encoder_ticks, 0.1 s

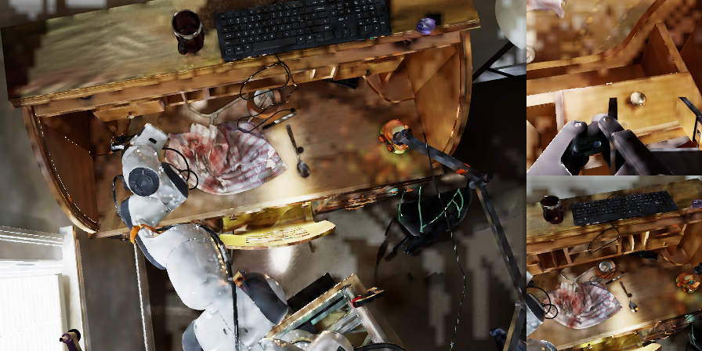R joints 21 33 -18 -99 -1 172 31, 826 71 239, 68 -4 -73, 29 93 21, 58. Camera 291 -42 1385, 19 -12 -98, -54 -84 0
2283,2421,1848,927,2040,4010,2404,58

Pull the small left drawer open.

2199,2548,1918,1111,2065,3955,2362,42
